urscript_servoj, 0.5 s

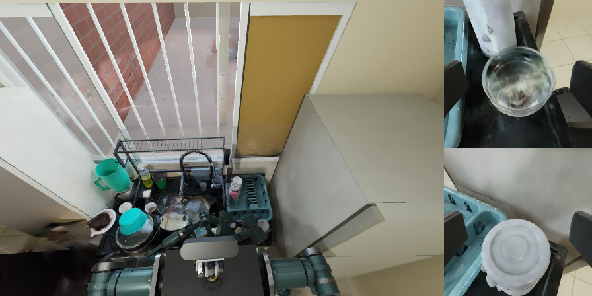R joints -102 94 40 -106 107 -112 -91, 296 -320 350, 40 -75 -52, -88 -47 0, 80. L joints -98 -101 153 -89 -36 63 43, 286 -153 290, -16 -76 -62, -98 21 0, 79. Camera -73 -21 1544, 65 -4 -76, -6 -100 1
servoj([-1.7739, 1.6458, 0.6935, -1.8519, 1.8715, -1.9578, -1.5831]) # right
rq_move(0) # right
servoj([-1.7180, -1.7645, 2.6647, -1.5568, -0.6198, 1.0965, 0.7465]) # left
rq_move(3) # left

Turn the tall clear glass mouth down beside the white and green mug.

servoj([-1.7763, 1.6454, 0.6968, -1.8525, 1.8803, -1.9549, -1.5848]) # right
servoj([-1.7038, -1.7847, 2.6628, -1.4691, -0.6258, 1.0349, 0.7968]) # left
rq_move(1) # left
